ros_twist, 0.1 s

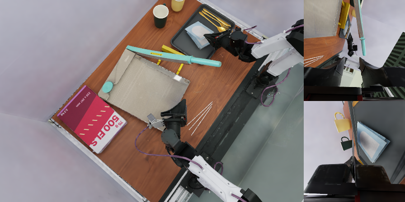R 385 -308 82, 88 -31 -36, -32 16 -93, 2. L 262 124 194, 53 -81 -25, 37 -5 93, 49. Camera 268 330 954, 14 -18 -97, -78 -62 0

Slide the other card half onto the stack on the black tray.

right_twist: {linear: {x: 0.004, y: 0.001, z: 0.001}, angular: {x: 0.00, y: 0.00, z: 0.00}}
right_gripper: {position: 0.000}
left_twist: {linear: {x: 0.000, y: 0.000, z: 0.000}, angular: {x: 0.00, y: 0.00, z: 0.00}}
left_gripper: {position: 0.050}
